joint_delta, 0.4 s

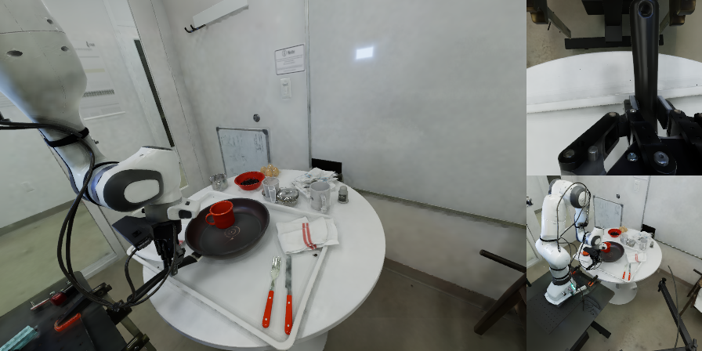R joints -8 21 9 -152 -5 157 9, 337 22 74, -26 1 -96, 4 100 0, 26. Camera 208 -462 517, 70 56 -44, 56 -81 -14

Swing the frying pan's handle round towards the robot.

R510503490504498495504474
